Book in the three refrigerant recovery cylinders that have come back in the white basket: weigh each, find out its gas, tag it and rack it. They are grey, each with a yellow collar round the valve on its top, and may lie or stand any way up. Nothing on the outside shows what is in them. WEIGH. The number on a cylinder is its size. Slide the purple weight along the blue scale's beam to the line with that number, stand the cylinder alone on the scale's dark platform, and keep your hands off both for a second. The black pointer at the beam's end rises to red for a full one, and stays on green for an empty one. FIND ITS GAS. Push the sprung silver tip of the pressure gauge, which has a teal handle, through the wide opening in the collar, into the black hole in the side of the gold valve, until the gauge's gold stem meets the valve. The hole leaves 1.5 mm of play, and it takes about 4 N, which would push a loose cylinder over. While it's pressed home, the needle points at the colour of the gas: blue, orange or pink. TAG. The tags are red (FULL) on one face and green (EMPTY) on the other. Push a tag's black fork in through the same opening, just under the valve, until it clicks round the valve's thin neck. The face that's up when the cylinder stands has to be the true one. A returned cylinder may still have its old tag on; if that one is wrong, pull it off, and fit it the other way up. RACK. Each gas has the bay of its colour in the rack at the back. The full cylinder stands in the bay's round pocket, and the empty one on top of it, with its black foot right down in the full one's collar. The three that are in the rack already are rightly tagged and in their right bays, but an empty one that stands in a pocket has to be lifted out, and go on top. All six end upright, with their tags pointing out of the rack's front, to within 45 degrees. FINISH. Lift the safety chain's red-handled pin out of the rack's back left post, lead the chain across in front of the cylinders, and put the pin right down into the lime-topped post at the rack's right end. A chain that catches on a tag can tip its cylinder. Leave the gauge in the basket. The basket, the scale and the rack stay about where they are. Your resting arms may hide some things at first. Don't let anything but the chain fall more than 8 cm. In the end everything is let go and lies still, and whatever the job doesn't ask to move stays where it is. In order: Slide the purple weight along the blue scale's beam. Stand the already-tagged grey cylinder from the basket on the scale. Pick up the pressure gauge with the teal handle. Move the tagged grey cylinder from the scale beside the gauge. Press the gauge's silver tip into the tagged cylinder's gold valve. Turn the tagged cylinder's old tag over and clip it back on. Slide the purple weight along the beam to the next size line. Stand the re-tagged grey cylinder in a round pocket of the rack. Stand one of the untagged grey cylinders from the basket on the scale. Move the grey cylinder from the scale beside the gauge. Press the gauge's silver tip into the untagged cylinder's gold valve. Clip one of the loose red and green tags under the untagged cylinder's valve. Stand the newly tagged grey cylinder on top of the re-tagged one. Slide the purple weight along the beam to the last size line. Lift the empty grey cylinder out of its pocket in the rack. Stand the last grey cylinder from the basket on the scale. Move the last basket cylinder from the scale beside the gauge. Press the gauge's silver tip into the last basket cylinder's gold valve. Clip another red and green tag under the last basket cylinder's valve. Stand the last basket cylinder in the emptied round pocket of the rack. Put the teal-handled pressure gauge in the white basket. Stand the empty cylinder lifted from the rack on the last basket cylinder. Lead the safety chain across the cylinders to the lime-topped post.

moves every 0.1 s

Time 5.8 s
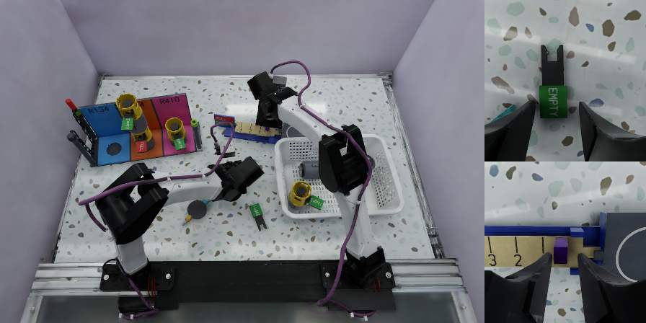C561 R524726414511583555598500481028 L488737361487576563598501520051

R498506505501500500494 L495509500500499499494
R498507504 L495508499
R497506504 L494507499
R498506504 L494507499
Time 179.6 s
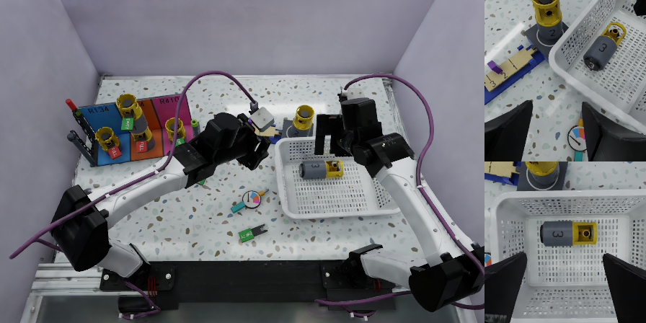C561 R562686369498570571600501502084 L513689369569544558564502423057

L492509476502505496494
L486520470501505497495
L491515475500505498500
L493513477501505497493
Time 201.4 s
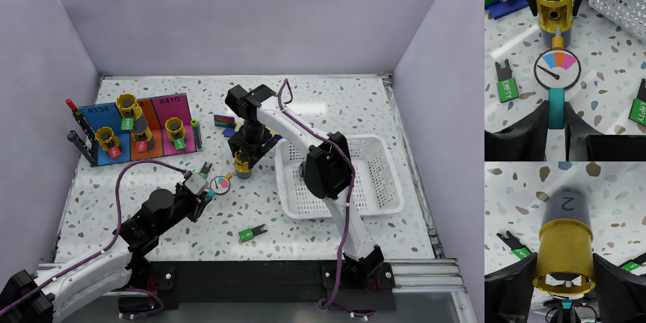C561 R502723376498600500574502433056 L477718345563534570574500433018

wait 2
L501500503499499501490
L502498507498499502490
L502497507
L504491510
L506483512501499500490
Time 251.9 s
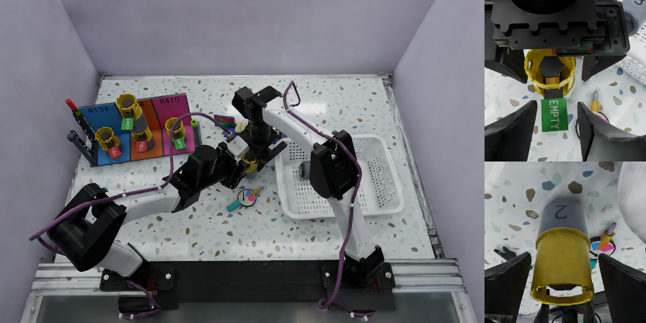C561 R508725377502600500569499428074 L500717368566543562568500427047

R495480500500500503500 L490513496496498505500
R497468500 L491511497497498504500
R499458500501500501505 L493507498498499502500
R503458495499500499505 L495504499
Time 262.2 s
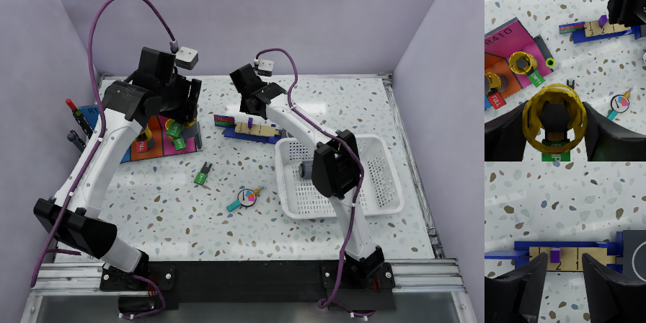C561 R512711419512569572598502482038 L463667384523570568594500467056

R488522496499501497500 L466463498506499499490
R490523500500501498500 L461462499505499498490
R492519501 L467465500506499499490
R493515501 L467469503505499499490
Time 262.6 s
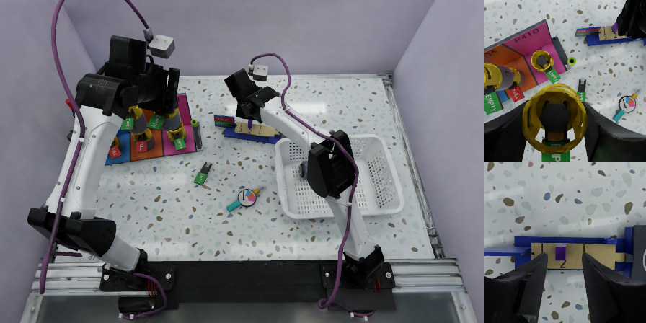C561 R509715419512570571598501482038 L452659384520568570596500473056

R494511501 L468477503503500500490
R496508501 L463477505502499499490
R498508501 L469479505504499500490
R498509501 L467480504504499500490
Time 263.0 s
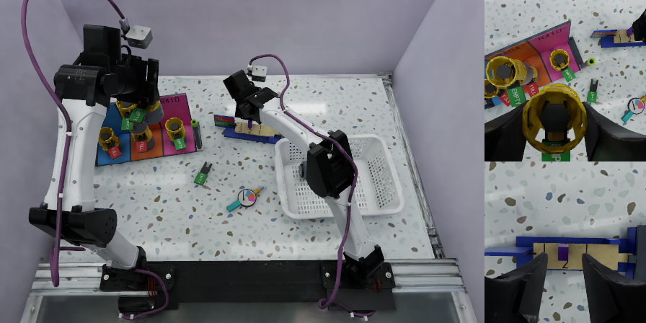C561 R509715419512569571598501482038 L441656386516569571598500478056

R498508500 L468481503504500500490
R499508499 L461480506504499499490
R500506499 L467482506505499500490
R501503499 L467486506505499500490
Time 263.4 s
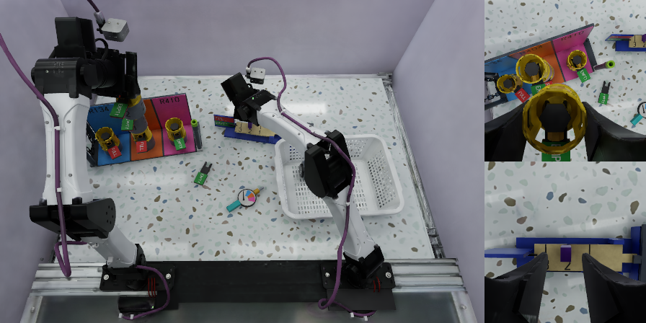C561 R508717419513569572598501481038 L429654388511569571599500484056

L469488505504500500490
L463487507505499500490
L468486507505499500490
L467492507505499501490
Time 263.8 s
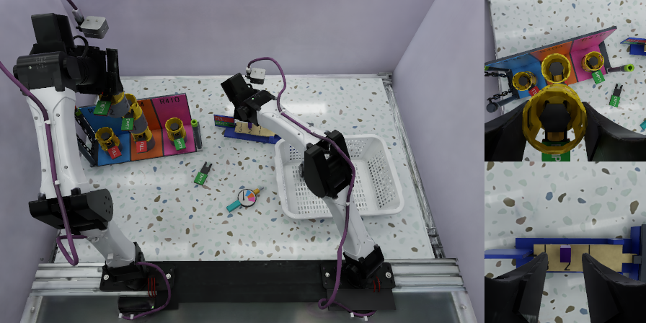C561 R508717419513569572598501481038 L417654391507570571600500490056

L469495508505499500490
L464498510506498500490
L470496509506499500490
L469502513507498501490
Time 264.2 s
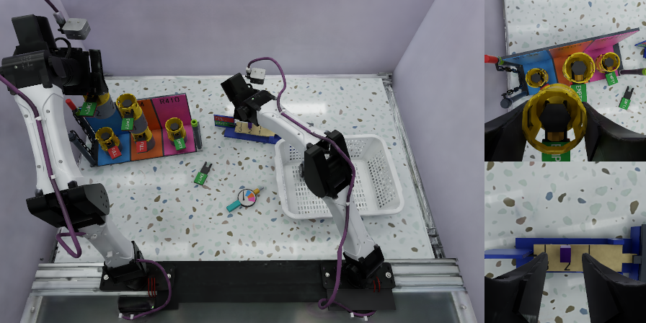C561 R508717419513569572598501481038 L407656391503571571600499497056

L471508516507498501490
L467515518507497501490
L473506515508498501490
L474507515510497502490
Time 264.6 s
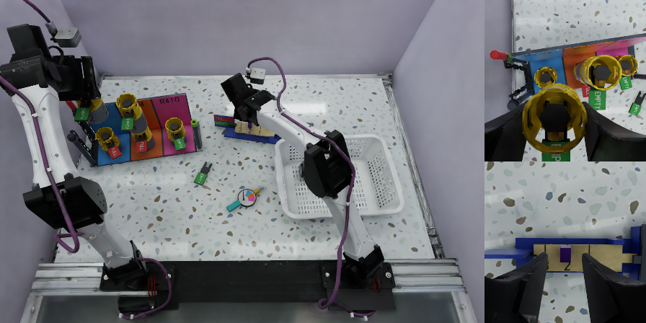C561 R508717419513569572598501481038 L399665394500572569600498502056

L477510516510497503490
L479516516509497503490
L480516512510495503490
L480512513513493504490
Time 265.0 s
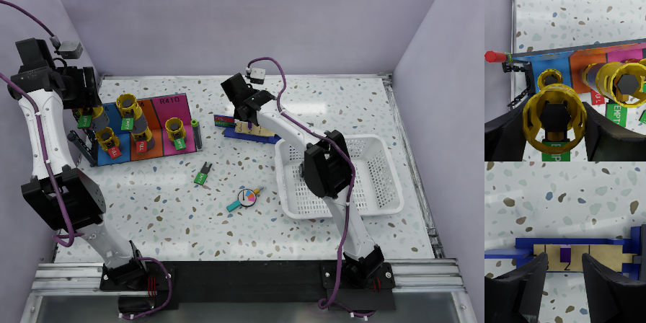C561 R508717419513569572598501481038 L395679397499575566600497505056

L483502511513494505490
L486496509514494505490
L487490510515494506490
L490492509514494505490
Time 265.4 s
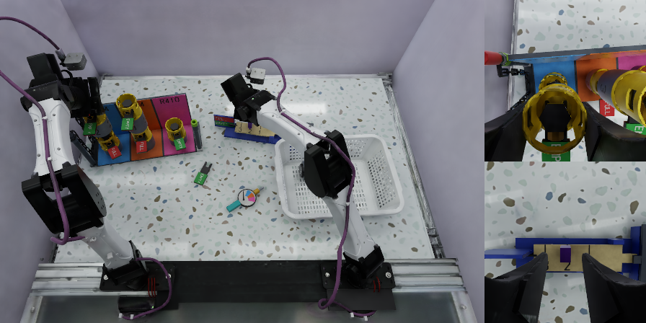C561 R508717419513569572598501481038 L393689398495574567599498510056

L494493507513495504490
L495485508512496504490
L494483507512496504490
L495481507512497505490
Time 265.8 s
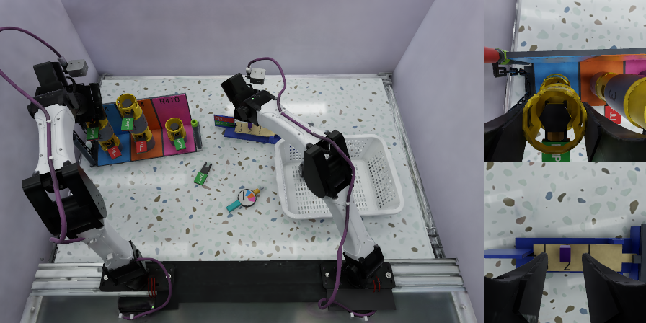C561 R508718419514569571598500481038 L392694399492573567599498514056

L496484506512497504490
L498483504511498504490
L498480504511499504490
L499481504510499504490
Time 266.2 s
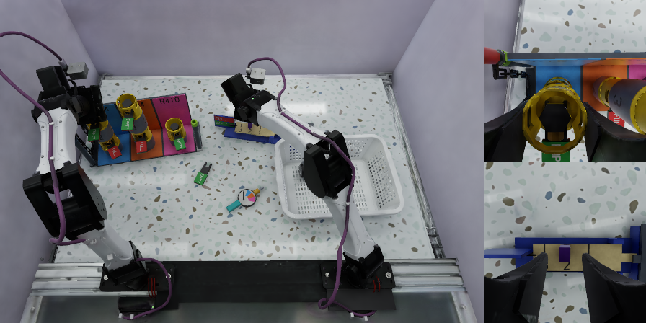C561 R508718419514569571598500481038 L391696399490572569599499516056

L499484503509500503490
L499487503509500503490
L499489502508500503490
L500489501507500502490
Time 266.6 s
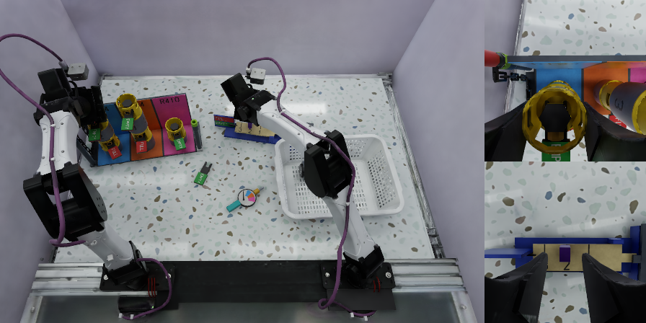C561 R508718419514569571598500481038 L391697400489570570599500516056

L500486501506500502490
L501484500506500502490
L501485500506500502490
L501484500506500502490
L501485500506500502490
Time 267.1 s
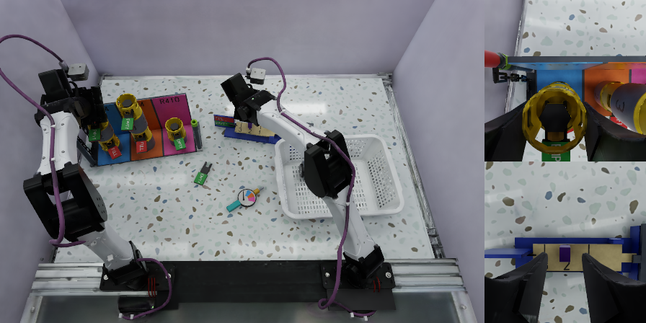C561 R508718419514569571598500481038 L391697400488570571599500516056

L501485500505500502490
L500485501505500501490
L500487502504500501490
L499492502503500501490
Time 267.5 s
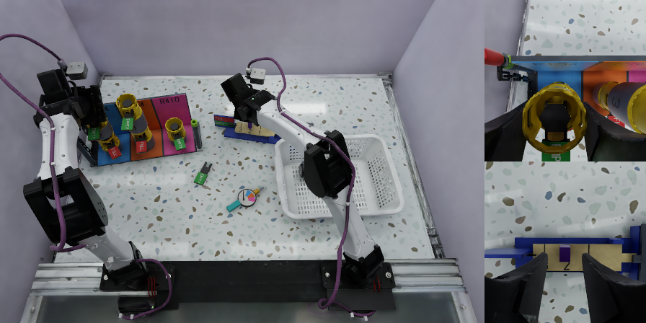C561 R508718419514569571598500481038 L391694399488567573599500516056

L499496502
L499499502
hold
hold
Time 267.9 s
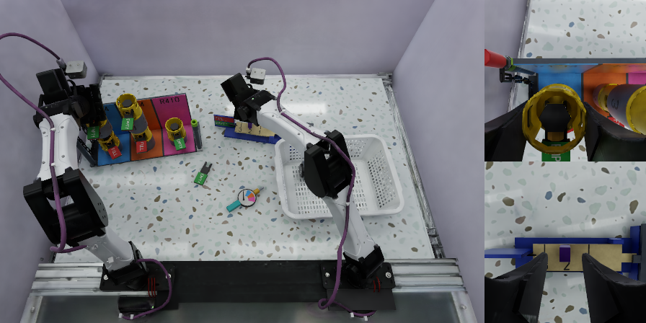C561 R508718419514569571598500481038 L391693400487566574599501517056

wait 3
R500510500 L500504499
R500520500 L500507498498500499490
R500527500 L500509499
R499528501 L499510499497500499490
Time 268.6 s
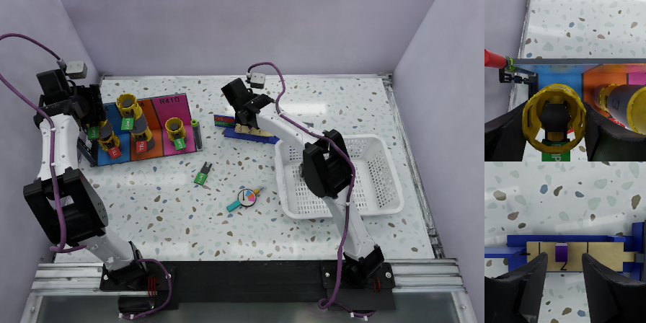C561 R509723417515570570598498481038 L391694400487566574599501517056

R497519504502500502494 L499512500497500498490
R496515505503500502494 L499514500496500498490
R496511505502500502491 L499516501496500498490
R497510503501500501494 L499518501495500498490
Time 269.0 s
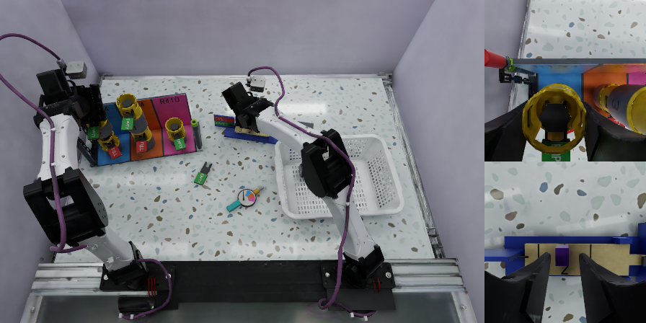C561 R509725418514569571598500481029 L391694400487566574599501517056

R498508503501500501492 L499520501495500498490
R498508502501499500495 L498521502495500498490
R498508502501500500482 L499521502495500498490
R499509501500500500484 L499520501495500498490
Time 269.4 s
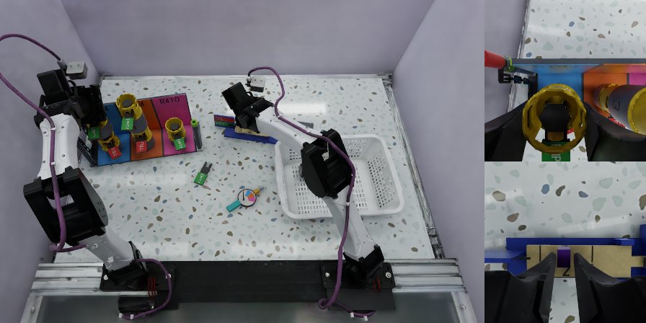C561 R508726418513569572598501481016 L391694400487566574599500517056

R499508501500500500489 L499518501495500498490
R500507501500500500495 L499517501495500498490
R499507501500500500495 L499517501495500498490
R500507501500500500495 L499516501496500498490
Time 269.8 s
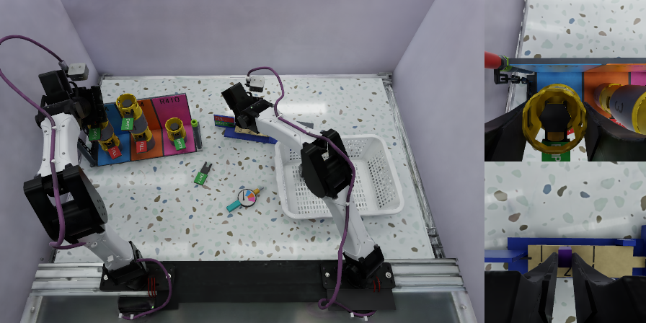C561 R508726418513568572598501482014 L391697400488568572599500517056

R494507501 L499509500
R489507502 L500506498
R486506503 L500506498
R489507504 L500506498
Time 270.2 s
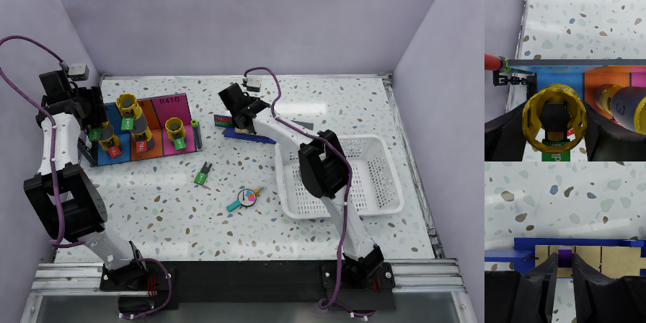C561 R505726419512567573598501483014 L390697401488568572599500517056

R492506503 L501506498
R494507501 L501506498
R494507501497501499490 L501506498
R493507501497501499490 L501505498
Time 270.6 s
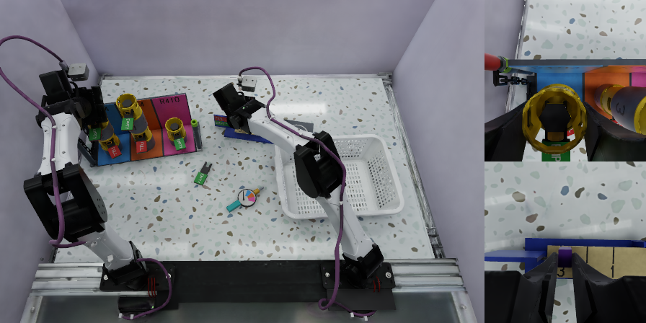C561 R501726420512567574599501483014 L390697401488568572599500517056

R494507501497501499490 L502505498
R496507501497501499490 L502505499
R499507500497501499490 L502505499
R502507500497501499490 L502505498
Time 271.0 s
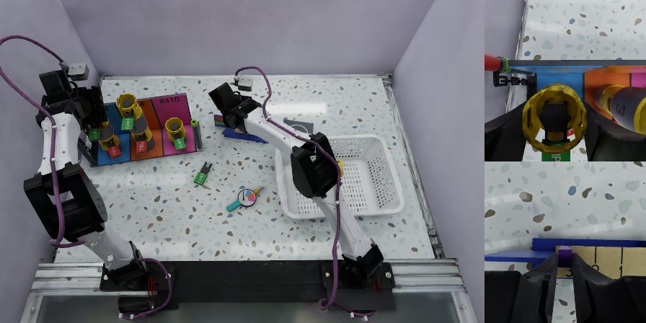C561 R499726420512567574599501483014 L390697401488568572599500517056

R504507499497501499490 L502505498
R504507499497501499490 L502505497
R504507499497501499490 L502505498
R504507499497501499490 L501505498
R504507499497501499490 L501505498
R504506499497501499490 L501505498
R504507499497501499490 L502505498
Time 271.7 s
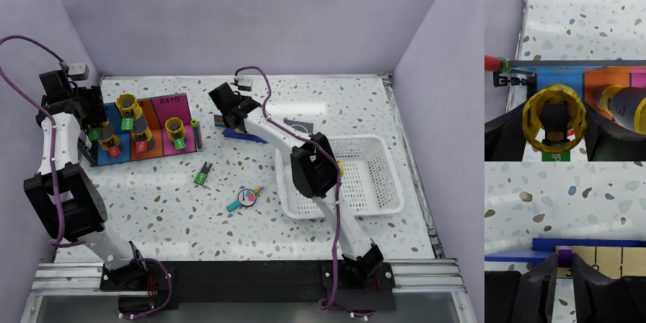C561 R499726420512567573599501483014 L390697401488568572599500517056

R504507499497501499490 L502505498
R504507499 L502505498
R504507499 L501505498
R504507499 L501505498
R506507500497502500490 L502505498498501499514
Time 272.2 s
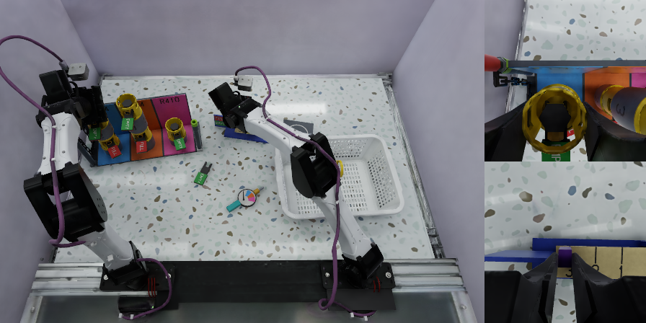C561 R499726420512567573599501483014 L390697401488568572599500516056

R508507501497502500490 L502505498498501499514
R508507501497502500490 L502505498498501499512
R508507501497502500490 L500494497
R508507501497502500514 L498484498504499503500
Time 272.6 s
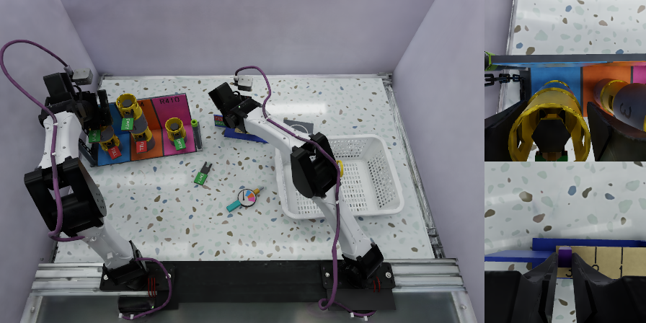C561 R499726420512567573599501483014 L391703400491573568599497515069

R508507501497502500512 L498483500505499503500
R508507500497502500511 L498483500505499503500
R506499500 L498484500504499503500
R501486498 L497486501504499502500
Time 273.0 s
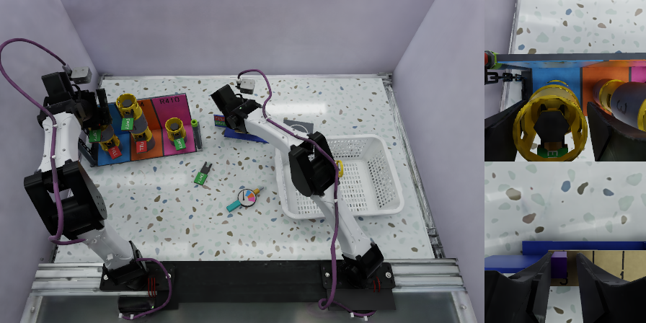C561 R501731421514569571598500481025 L392700400490571570599498515069

R501486498 L497492501502499502500
R501478498 L497489492
R501469498 L498483482
R501461498 L500474472
